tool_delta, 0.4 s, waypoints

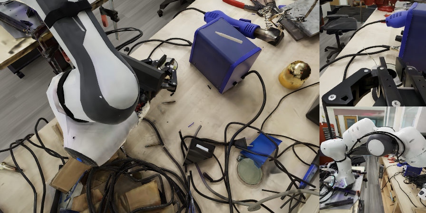R 20 477 379, 48 25 84, 87 0 -49, 21. Camera 555, 0 89 45, 100 0 0

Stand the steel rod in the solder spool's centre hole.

R514505475519476483501
